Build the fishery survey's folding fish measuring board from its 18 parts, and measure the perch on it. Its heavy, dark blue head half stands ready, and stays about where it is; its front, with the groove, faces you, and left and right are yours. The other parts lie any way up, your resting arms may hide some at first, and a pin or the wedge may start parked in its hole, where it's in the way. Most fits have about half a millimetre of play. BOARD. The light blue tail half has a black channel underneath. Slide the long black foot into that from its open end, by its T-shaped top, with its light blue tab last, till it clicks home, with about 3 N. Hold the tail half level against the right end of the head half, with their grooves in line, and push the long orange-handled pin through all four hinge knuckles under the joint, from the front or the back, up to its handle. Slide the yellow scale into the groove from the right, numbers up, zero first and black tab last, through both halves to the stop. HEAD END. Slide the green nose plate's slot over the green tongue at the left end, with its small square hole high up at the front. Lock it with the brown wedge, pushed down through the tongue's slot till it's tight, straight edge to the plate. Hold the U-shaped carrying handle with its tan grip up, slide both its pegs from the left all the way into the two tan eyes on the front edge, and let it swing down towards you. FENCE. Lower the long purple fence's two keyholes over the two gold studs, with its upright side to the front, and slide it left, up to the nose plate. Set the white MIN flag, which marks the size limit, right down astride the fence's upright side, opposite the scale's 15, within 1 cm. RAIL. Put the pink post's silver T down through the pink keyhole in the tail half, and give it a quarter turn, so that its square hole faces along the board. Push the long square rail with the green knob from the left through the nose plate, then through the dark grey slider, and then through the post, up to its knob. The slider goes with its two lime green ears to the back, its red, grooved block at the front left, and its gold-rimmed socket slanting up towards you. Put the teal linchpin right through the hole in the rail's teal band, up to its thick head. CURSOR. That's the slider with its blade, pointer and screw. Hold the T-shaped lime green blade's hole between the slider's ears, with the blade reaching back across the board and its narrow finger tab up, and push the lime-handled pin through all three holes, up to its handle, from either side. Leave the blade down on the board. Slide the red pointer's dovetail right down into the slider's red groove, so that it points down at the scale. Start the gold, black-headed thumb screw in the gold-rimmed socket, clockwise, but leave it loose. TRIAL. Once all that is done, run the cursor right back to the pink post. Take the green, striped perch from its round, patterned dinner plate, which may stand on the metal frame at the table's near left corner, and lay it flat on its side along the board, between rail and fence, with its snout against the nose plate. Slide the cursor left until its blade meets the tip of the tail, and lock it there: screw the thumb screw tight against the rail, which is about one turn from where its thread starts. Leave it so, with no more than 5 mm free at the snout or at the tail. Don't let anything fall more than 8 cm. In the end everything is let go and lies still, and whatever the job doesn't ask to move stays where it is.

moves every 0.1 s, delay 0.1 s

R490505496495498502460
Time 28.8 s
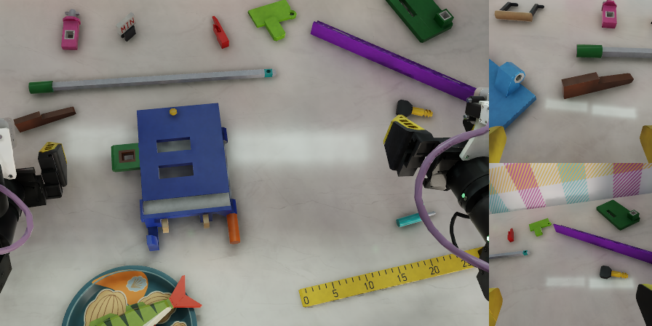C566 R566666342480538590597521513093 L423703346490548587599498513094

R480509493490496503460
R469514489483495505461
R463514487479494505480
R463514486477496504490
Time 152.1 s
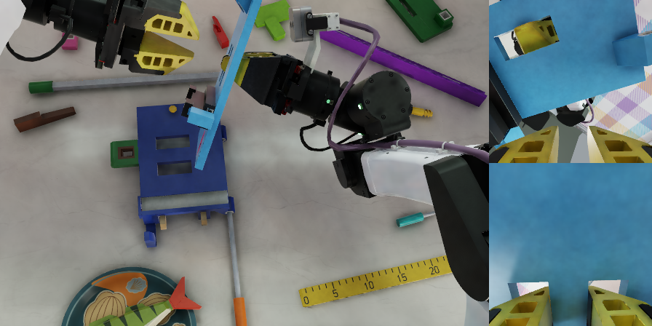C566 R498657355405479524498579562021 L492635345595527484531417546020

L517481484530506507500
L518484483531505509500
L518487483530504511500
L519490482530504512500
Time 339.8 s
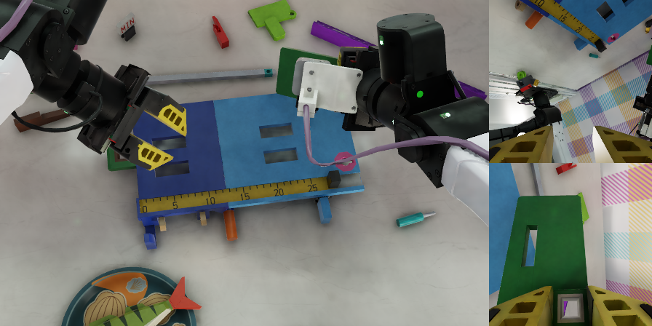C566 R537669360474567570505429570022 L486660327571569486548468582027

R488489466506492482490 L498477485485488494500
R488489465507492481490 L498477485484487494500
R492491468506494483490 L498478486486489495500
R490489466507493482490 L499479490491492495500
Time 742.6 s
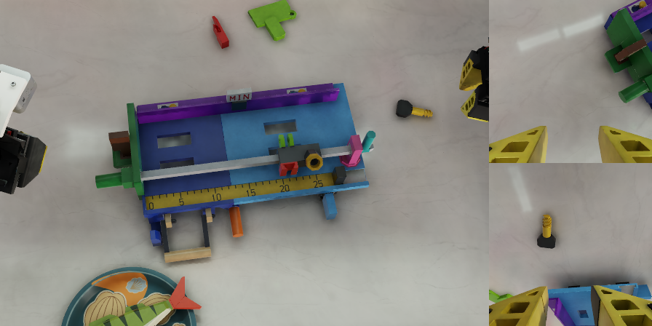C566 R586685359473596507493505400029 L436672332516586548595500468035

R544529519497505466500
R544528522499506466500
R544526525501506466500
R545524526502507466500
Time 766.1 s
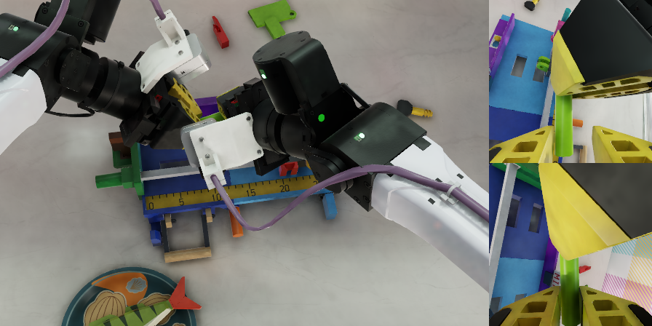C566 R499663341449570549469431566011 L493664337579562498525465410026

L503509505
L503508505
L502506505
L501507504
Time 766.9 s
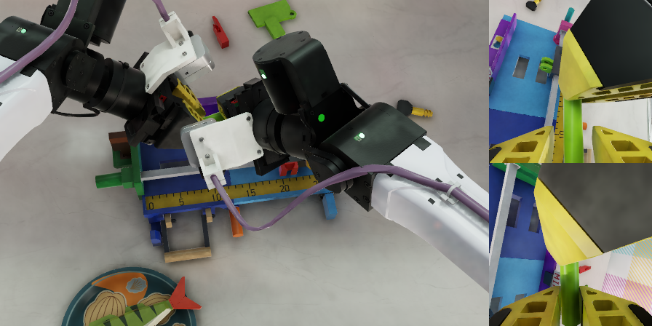C566 R499663341449570549469431566011 L494666338579561499525466410026

hold
L500500500500500500474
L500500500500500500474
L500500500500500500489
L499500500500500500489
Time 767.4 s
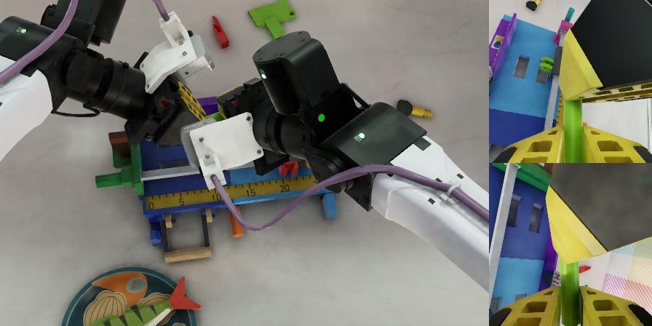C566 R499663341449570549469432566011 L494666338579561499526465410012

L499500500500500500489
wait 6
R500500501500500500518
R500500501500500500518
R500500501500500500514
hold
hold
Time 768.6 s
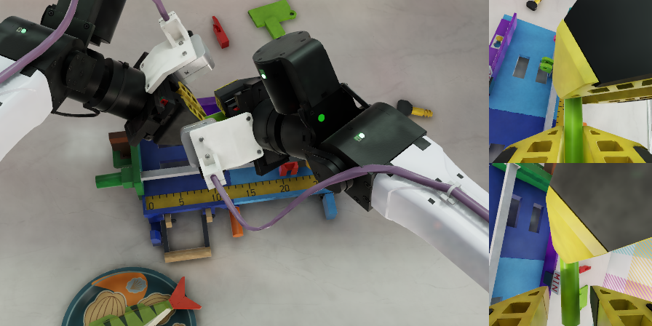C566 R499664341449570549469432566028 L494666338579562499526465410012

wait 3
R504495497
R508490495
R513483490
R517477484
R520470480
R522466479
R517474483
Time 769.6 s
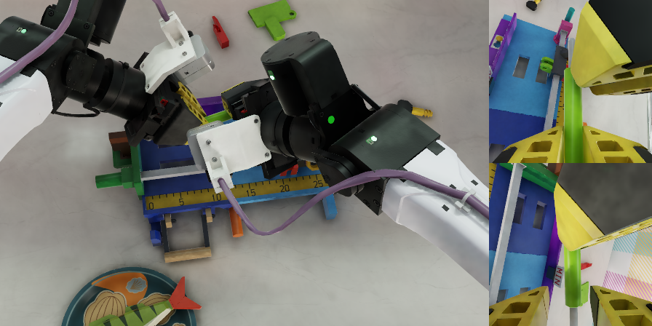C566 R502660339449571549469432566028 L494666338579562499525465410012

R512482488
R508488492
R506488493
R506487494
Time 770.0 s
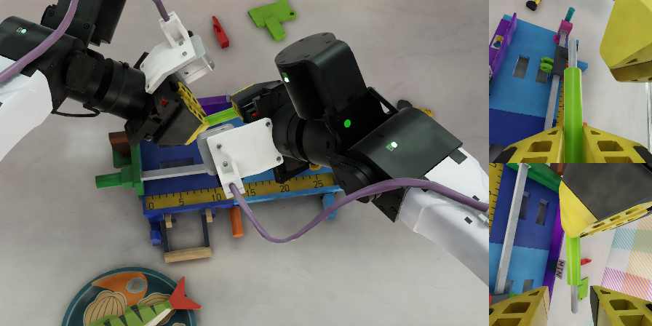C566 R504658336450571549469432567028 L494666338579562499525466410012

R505487495
R504486495
R502487496
R500491498
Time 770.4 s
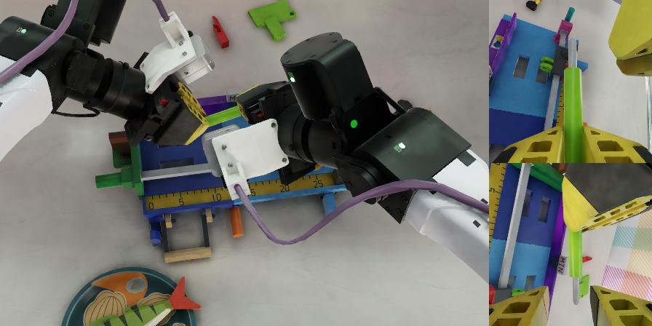C566 R506656335450571549469432567028 L494666338579562499525466410012

R499497499
R498501500
R498502500
R498501500
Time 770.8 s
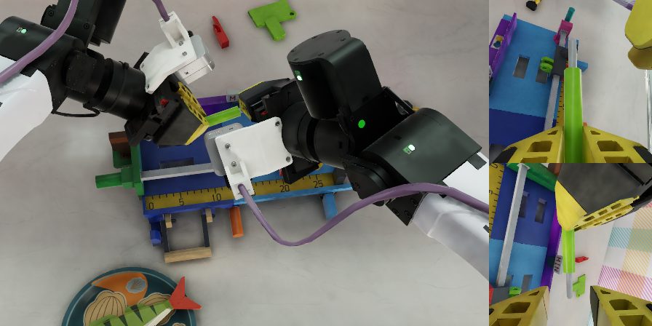C566 R506655335449570549469431566028 L494666338579562499525466410012

R499501500
hold
R499502501
R499502501
R499502501
R499502501
hold
R499491501498504502516
R499481501496507504516
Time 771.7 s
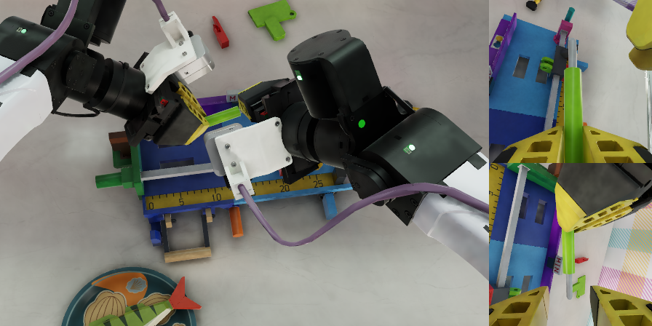C566 R506654335448570549469431566031 L494666338579562499525466410012

R501471507493513507508
R505471511489518508500
R509482518485522508500
R513492522483524508500
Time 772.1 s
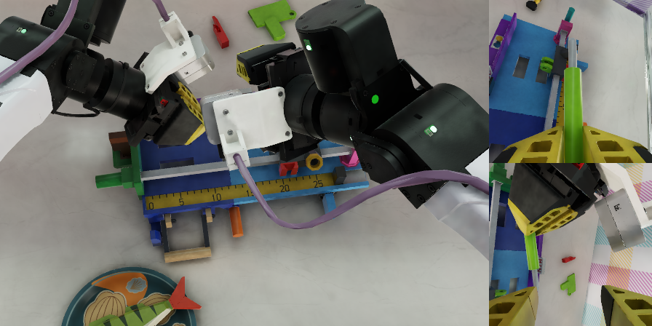C566 R505640338446566553482430569043 L494666338579562499525466410012

R516504528482525508500
R517510532483524508500
R518516537484524509500
R517520540485524510500
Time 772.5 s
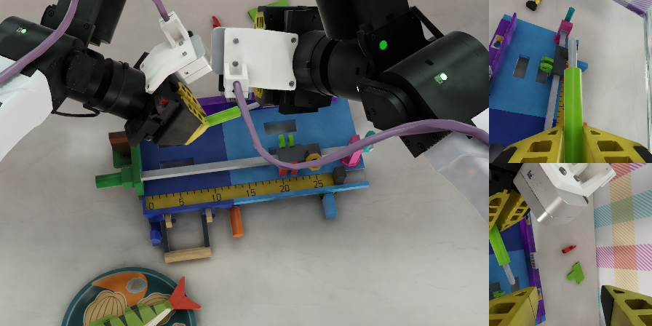C566 R509637347451568555504439579043 L494666338579562499525466410012

R511518527488517508500
R508520527489515508500
R507521529490515509500
R506520529492514509500
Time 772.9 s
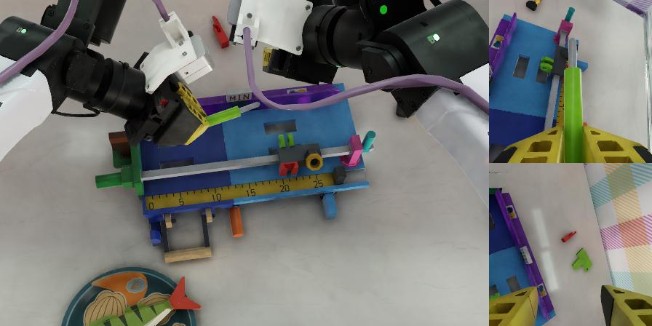C566 R513641357456570556523448582043 L494666338579562499525466410012

R508525533492515509500
R506526536493515510500
R505524538495515511500
R505526540496515511500
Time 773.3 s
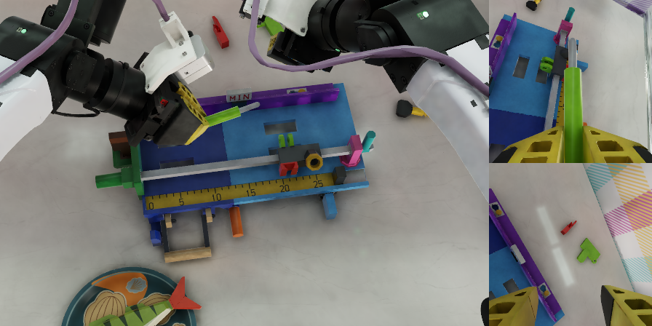C566 R517649366460573555537458583043 L494666338579562499525466410012

R505526540496515512500
R504527541497515512500
R504530541497516512500
R504531540497516512500
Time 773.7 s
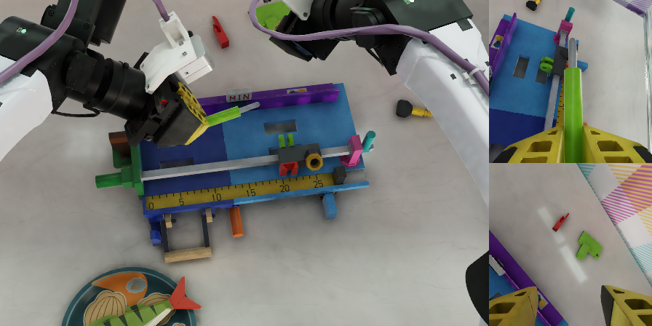C566 R520658376462573556552466579043 L494666338579562499525466410012

R504531538497515512500
R505533537498516511500 L500506502500501501490
R505535537498516511500 L499512503499502502490
R504535536498516511500 L499517505499503503490
